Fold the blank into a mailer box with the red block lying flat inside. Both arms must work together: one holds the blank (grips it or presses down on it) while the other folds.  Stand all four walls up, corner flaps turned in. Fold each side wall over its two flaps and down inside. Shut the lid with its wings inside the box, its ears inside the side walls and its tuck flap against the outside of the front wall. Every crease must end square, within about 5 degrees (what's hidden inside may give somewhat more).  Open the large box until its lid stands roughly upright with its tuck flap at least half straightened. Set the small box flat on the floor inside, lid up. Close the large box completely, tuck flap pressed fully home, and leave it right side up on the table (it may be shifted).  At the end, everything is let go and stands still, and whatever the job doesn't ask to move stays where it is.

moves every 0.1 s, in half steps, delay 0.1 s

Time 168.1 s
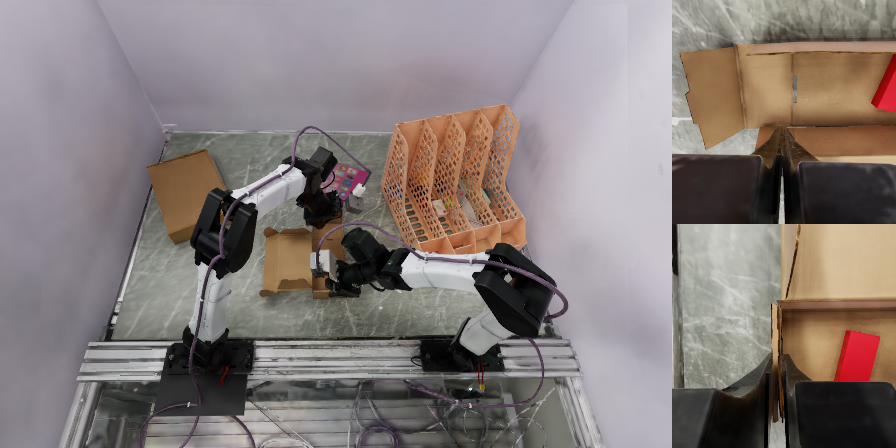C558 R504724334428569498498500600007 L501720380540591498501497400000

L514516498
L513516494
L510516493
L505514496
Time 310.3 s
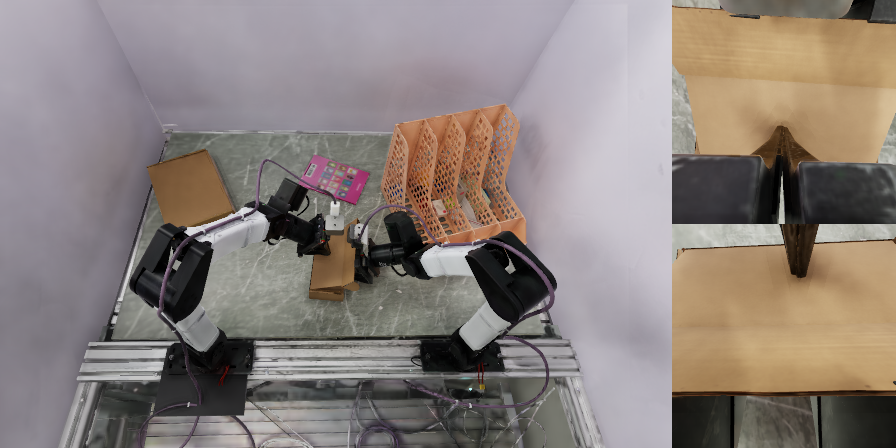C558 R516725352412547508511503599049 L506712356580560494495496400000

R521492508505502503500 L501504496
R520492502505500503500 L503506497
R520492496505498503500 L505510496
R519492494505498503500 L505514496
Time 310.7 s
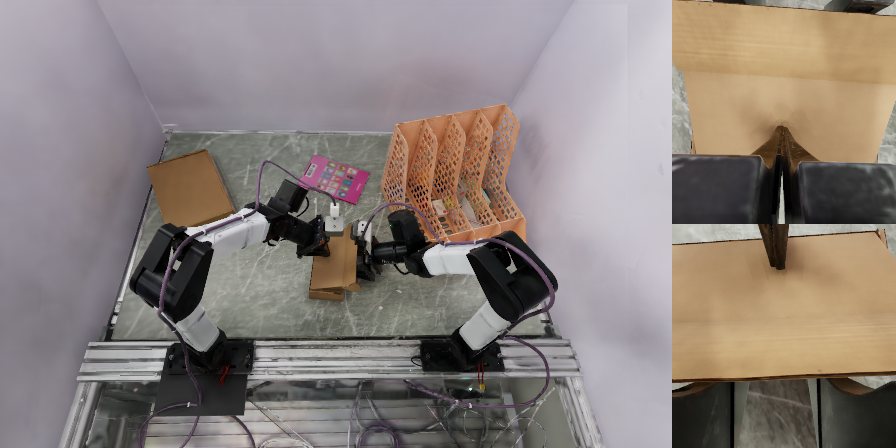C558 R518724354412547510513502599049 L506713356580560494495496400000

R518494492 L505516496
R516498491 L506516498
R513500489 L505518496
R513502488 L505516496
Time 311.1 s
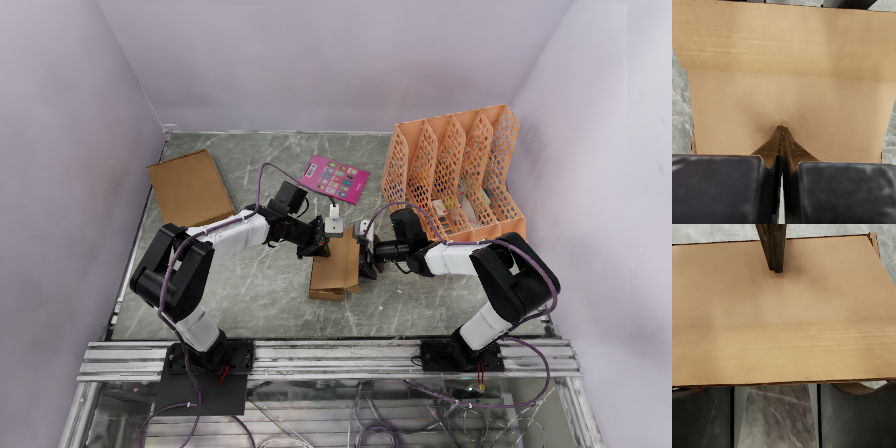C558 R519723355412546511513501599049 L506713356580560495495497400000

R513502488 L503514497
R513502489 L503512495
R510500493 L503512495
R505498496 L503510495
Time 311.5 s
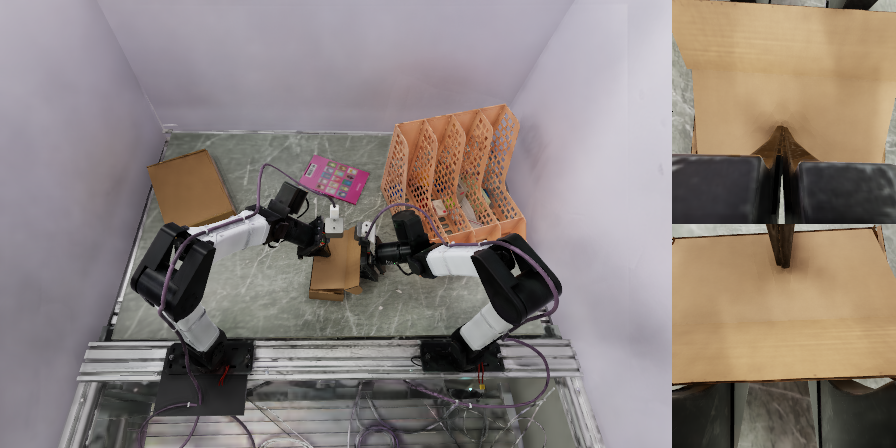C558 R520724354412547510512501599049 L506714356580560495495498400000

L503510495
L501506496
L501502496
L501500496
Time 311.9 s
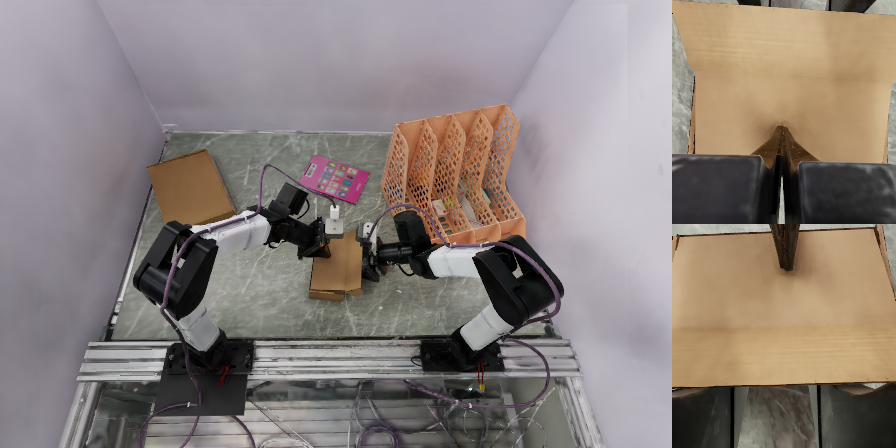C558 R520724353412546510512501599049 L506715356580559494495497400000

hold
hold
hold
R506498498500502500460 L501502491501502502500
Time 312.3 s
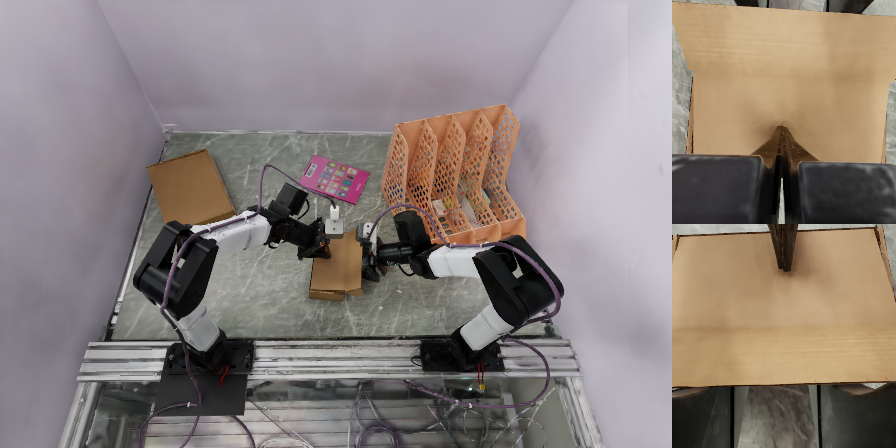C558 R520724353412546510512501599049 L506715356580559493495496400000

R512496498500504500460 L503504484501504504500
R518494496500506500462 L510506486
R520492496500506500489 L514508491
R527492504499508498500 L512508498
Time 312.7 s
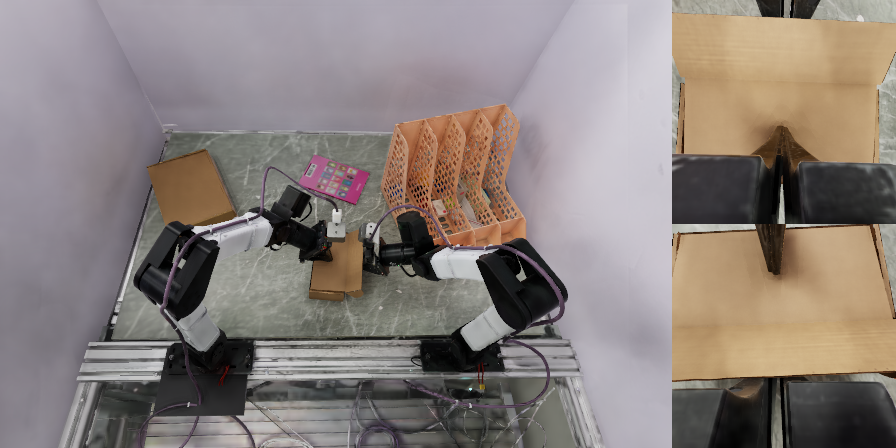C558 R522723353412546512514500599002 L508716353580559491492496400000

R534492514496510495500 L510510505
R528496529496514495500 L505508509501494504500
R516498539496516493500 L502506512501494504500
R504494547498516494500 L497504511501492504500
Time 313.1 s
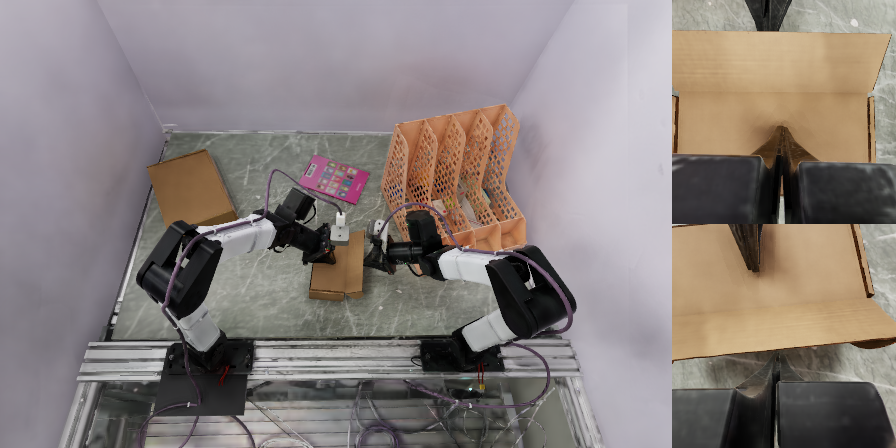C558 R527722355413547517519500598000 L510717352580559489490496401000

R499492555499518496500 L498502513503492503500
R500496554498520494500 L498502513503492503500
R501504548496516495500 L498502513503494503500
R499502544497514497500 L497502511503494503500
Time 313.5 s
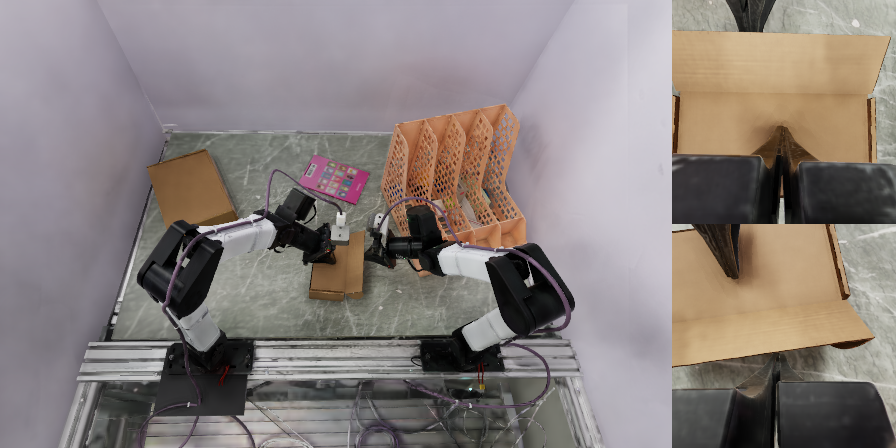C558 R527721359415547521524500597000 L510717352580559490491495401000

R497500543497510497500 L496500508
R496500541497510499500 L498500507
R494498542499508498500 L499500503
R496500539499508498500
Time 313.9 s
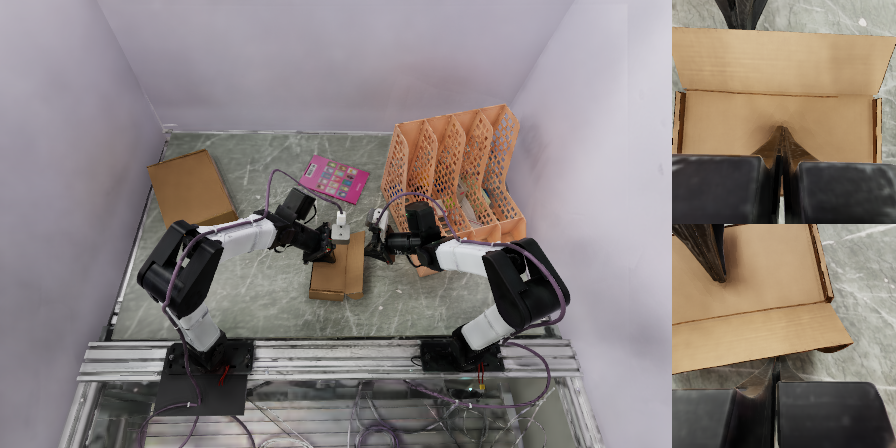C558 R527721362415548522526500597000 L510717353579560492493496400000

R496500535499506498500
R497500530499506498500
R497500524499506498500
R498502521499506498500
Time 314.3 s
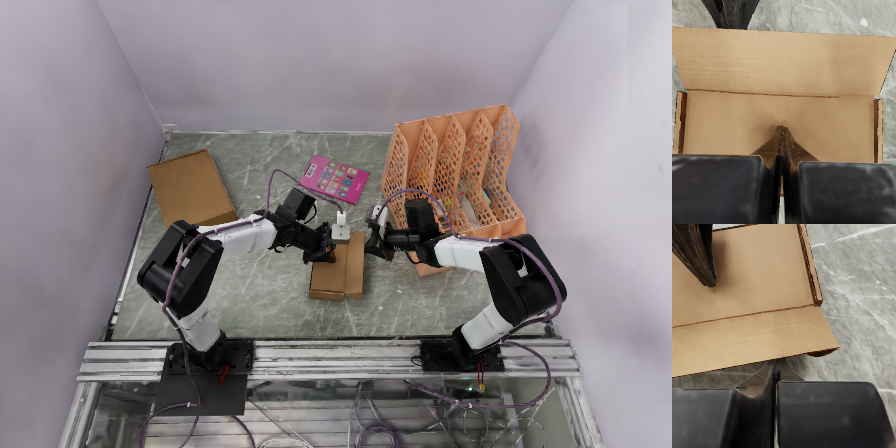C558 R527721365415548523526500596000 L510717353579560492493496400000

R498502520497506499500
R498502520
R497500518
R500500513
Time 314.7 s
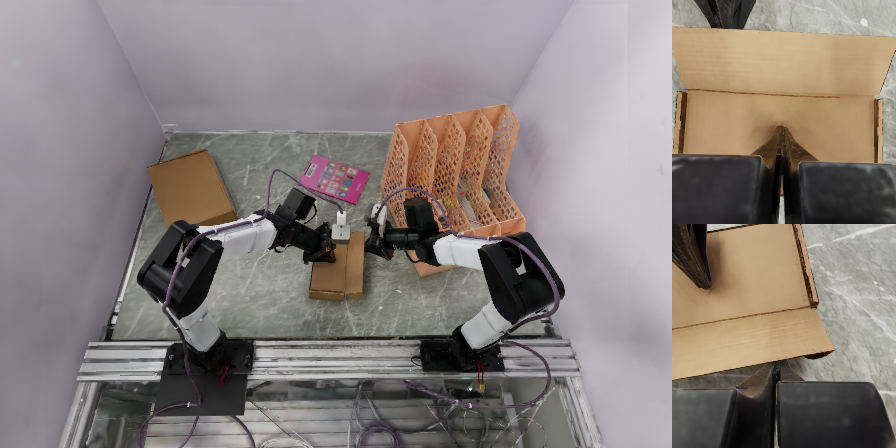C558 R526721366416548524527500596000 L510717353579560492493496400000

R500500506
hold
hold
hold
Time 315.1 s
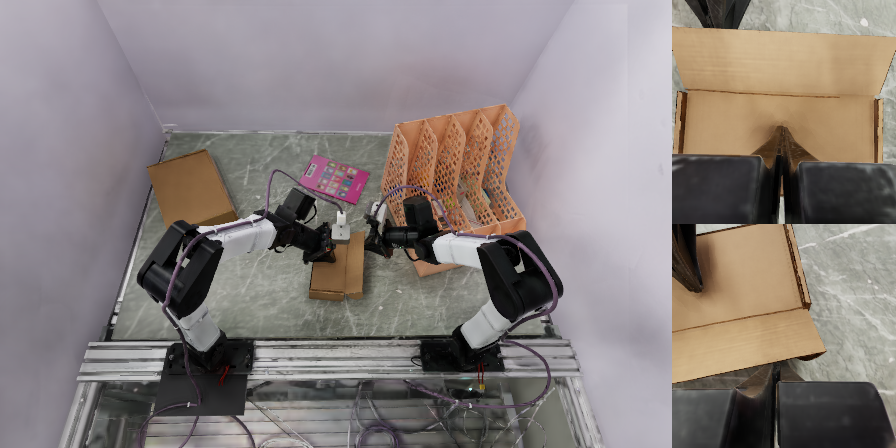C558 R526721367416549525529501596000 L510717353579560492493496400000

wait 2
R498500507
R498500513
R498500520
R500500521
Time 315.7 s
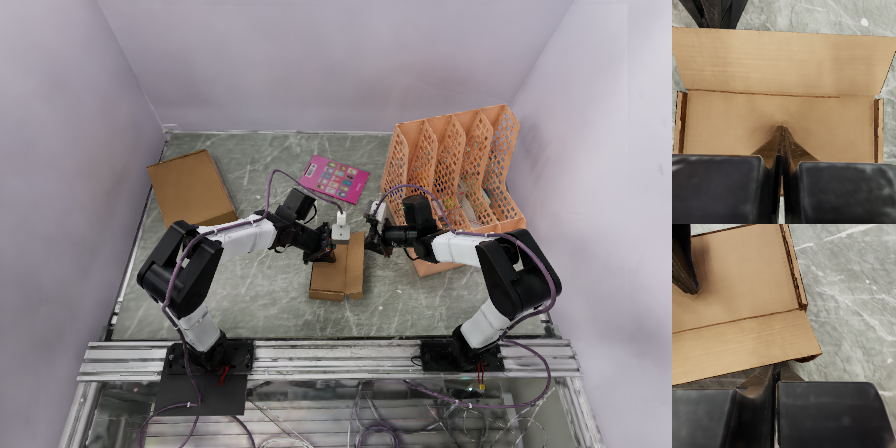C558 R526721368416549525529501596000 L510717353579560493493497400000

R500500513
R501502508
R500502506
R500500506
